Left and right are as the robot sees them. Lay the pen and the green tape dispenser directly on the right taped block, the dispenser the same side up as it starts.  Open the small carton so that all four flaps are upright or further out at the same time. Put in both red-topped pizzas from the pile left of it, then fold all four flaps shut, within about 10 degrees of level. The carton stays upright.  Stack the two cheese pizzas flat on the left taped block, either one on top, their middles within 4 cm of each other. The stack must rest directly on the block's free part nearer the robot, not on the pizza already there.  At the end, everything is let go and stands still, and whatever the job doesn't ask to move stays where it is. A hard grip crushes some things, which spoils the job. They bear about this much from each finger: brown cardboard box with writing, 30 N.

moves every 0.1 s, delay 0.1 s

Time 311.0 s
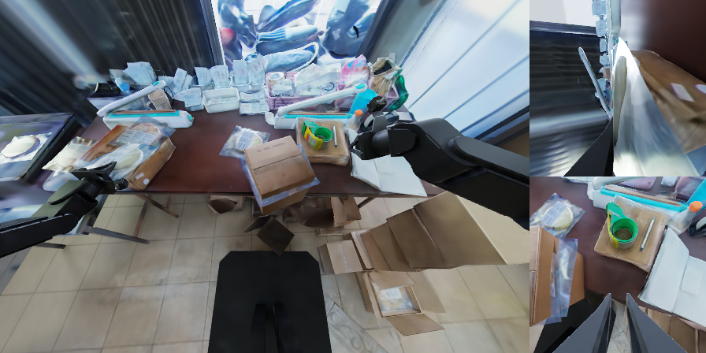C560 R565591331485582555596500527019e634546262 L362614333503527596503596473011e368539246

L474490503501497503490
L478490503501497502490
L479492503
L478491504
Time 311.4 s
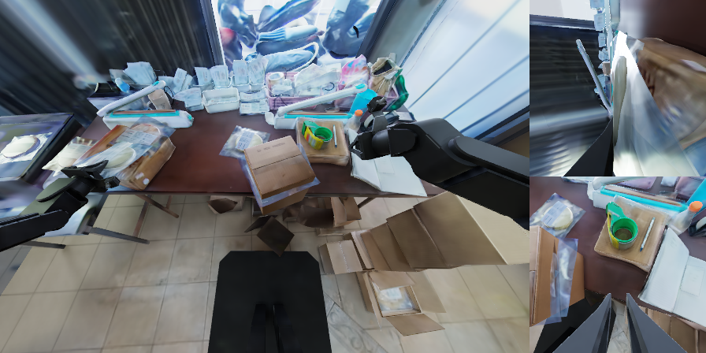C560 R565591331485582555596500527019e634546262 L356614333502529596501596471011e368539247

L480491504501497502490
L482492504
L485492504
L483493504
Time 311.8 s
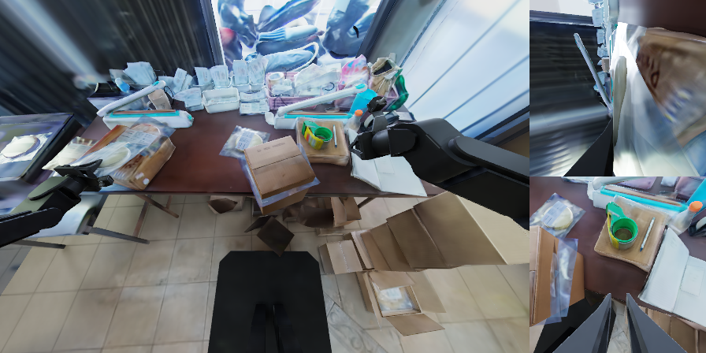C560 R565591331485582555596500527019e634546262 L351613333501529596500596471011e368539247

L486494504
L490495503
L495495503
L496495503
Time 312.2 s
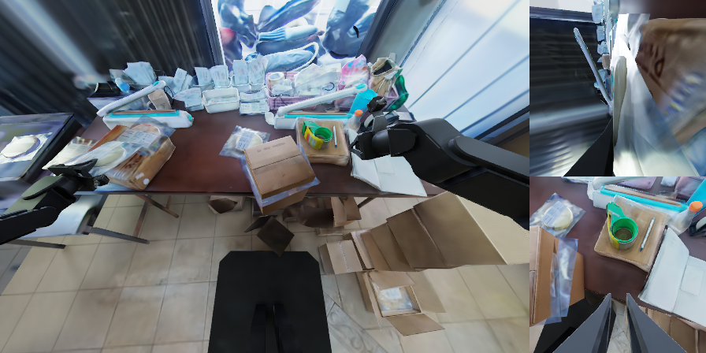C560 R565591331485582555596500527019e634546262 L349612334500529596500596471011e368539247

L496495503
L496495503
L497496502
L498498502
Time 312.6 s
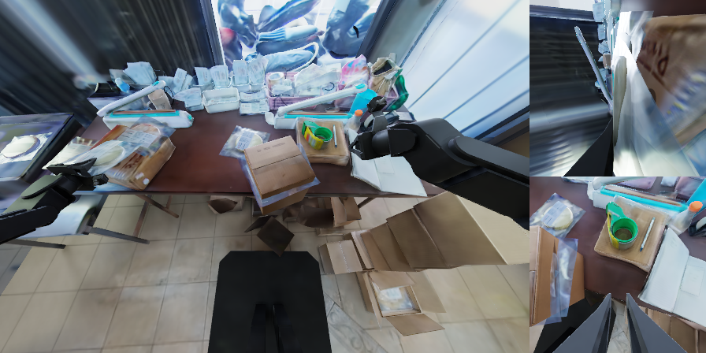C560 R565591331485582555596500527019e634546262 L348612334499528596500596472011e368539247

L499498501
hold
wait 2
L500503500498500500490
L500507500496500500490
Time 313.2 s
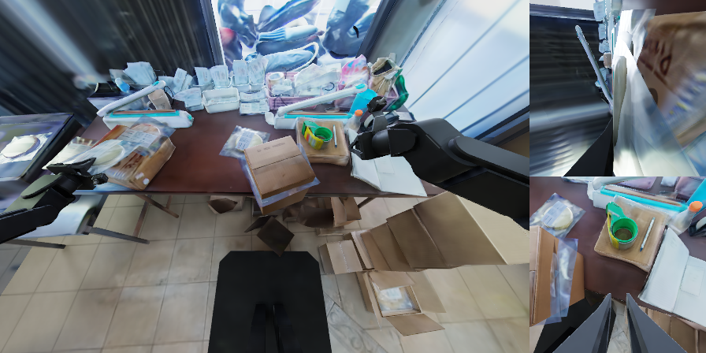C560 R565591331485582555596500527019e634546262 L348612334499529596501596471011e369539247

L500508500497500500490
L501506500
L502509499497501500490
L502510498496501500490
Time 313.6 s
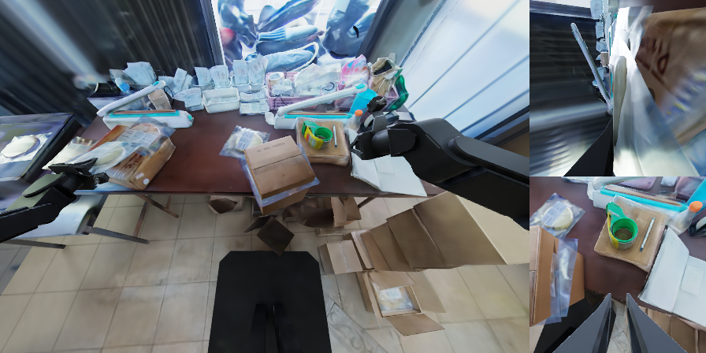C560 R565591331485582555596500527019e634546262 L348614335499531595502595469011e369539248

L500510499496501501490
L501509499497501501490
L502507498
L503506497
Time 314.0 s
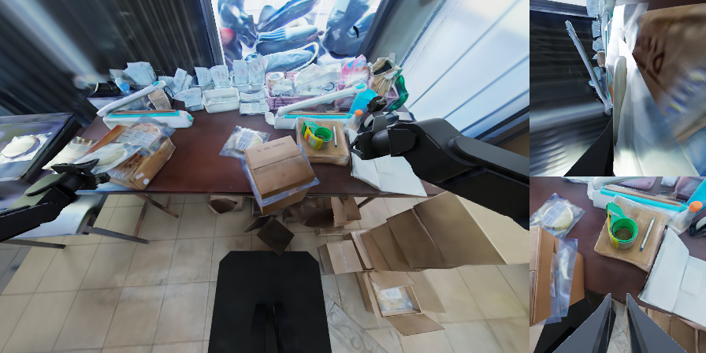C560 R565591331485582555596500527019e634546262 L347615335498533594502594467011e369540248

L502505497
L502505497
L502505497
L502503498
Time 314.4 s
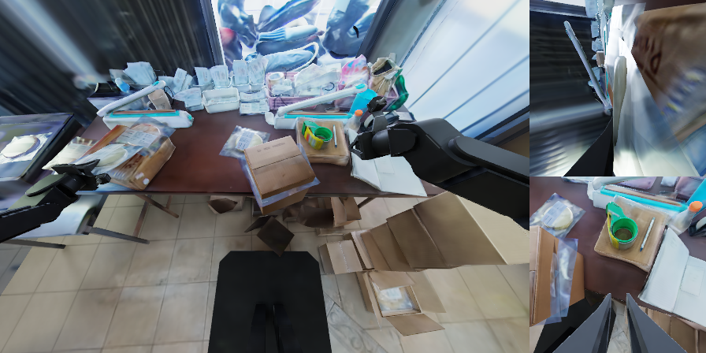C560 R565591331485582555596500527019e634546262 L347616335499534594501594466011e369540249

L502502499
L501501499
hold
hold
L501501498491500500530
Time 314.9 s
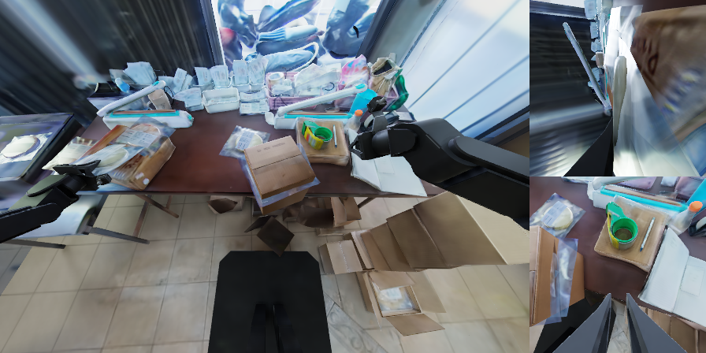C560 R565591331485582555596500527019e634546262 L347616335499534594501594466011e369539249

L501502496483500500530
L502500493481501499522
L493491494483500501500
L491490493486499501500
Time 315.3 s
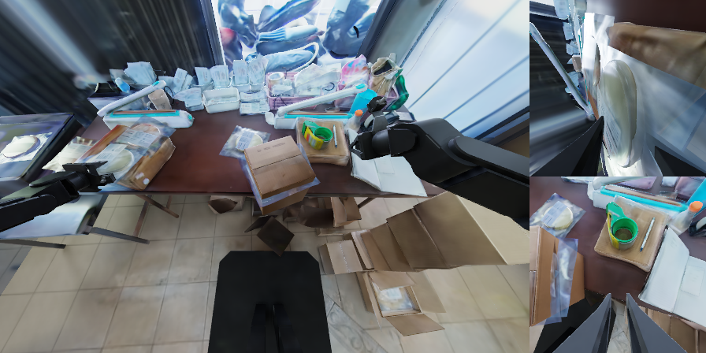C560 R565591331485582555596500527019e634546262 L350622333500557582502582443039e368535249

L495493491488500501500
L496495484493500501500
L495491482498499500500
L494490474
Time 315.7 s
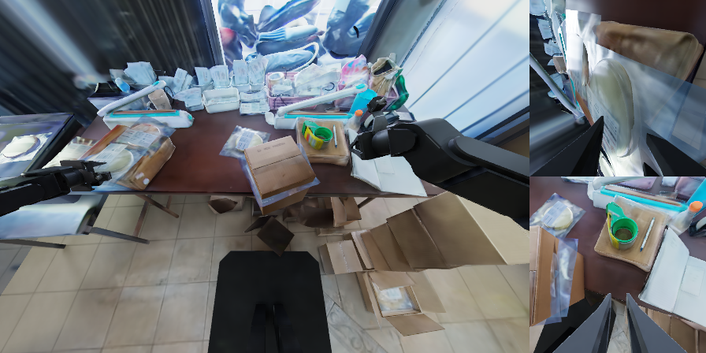C560 R565591331485582555596500527019e634546262 L350621330500568574500574432040e367529247

L493487472497499500500
L495478475497499500500
L496468481
L498460487
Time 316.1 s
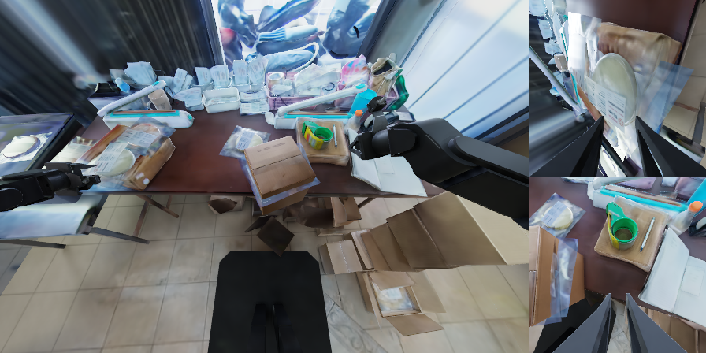C560 R565591331485582555596500527019e634546262 L349615322500571571500571429040e365522242

L498456491
L499465500503499499500
L499480501
L500493500
